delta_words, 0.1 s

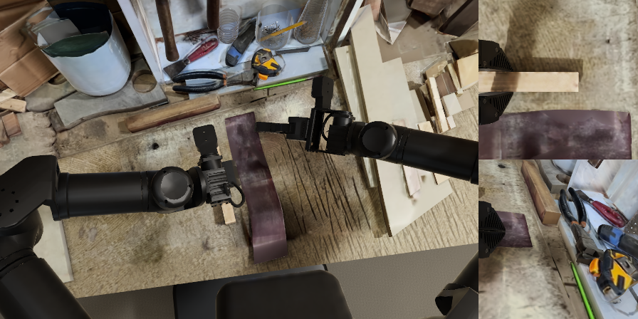R 53 957 350, -70 65 28, 70 70 13, 0. L -44 964 195, -2 100 8, 97 0 23, 26. Camera 993, 0 96 26, 100 0 0

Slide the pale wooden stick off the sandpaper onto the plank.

R left 1 up 8 away 3 tipaway 0 open 1 L right 1 down 1 near 1 tipaway 0 close 26
